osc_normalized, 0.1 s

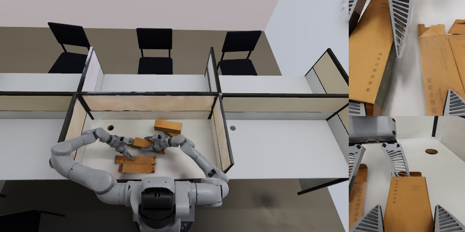R 446 148 59, 18 82 -54, 98 -21 0, 78. L 397 221 27, -3 -60 -80, -100 6 0, 118. Camera -151 -42 1434, 52 -2 -85, 0 -100 3

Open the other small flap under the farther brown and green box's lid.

[0.002, -0.002, 0.000, 0.000, 0.000, 0.000, 0.36, 0.027, -0.005, -0.001, 0.000, 0.000, 0.000, -1.00]
